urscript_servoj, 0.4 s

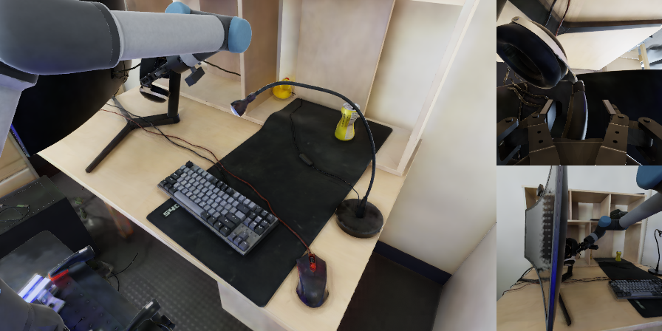R joints -181 -48 62 -66 -38 51, 660 316 233, -36 80 -49, -93 -37 8, 50. Camera 92 -468 639, 61 44 -66, 56 -83 -3
servoj([-3.1619, -0.8325, 1.0769, -1.1579, -0.6603, 0.8852])
rq_move(105)

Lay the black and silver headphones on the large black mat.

servoj([-3.1566, -0.8406, 1.0875, -1.1734, -0.6570, 0.8933])
rq_move(104)
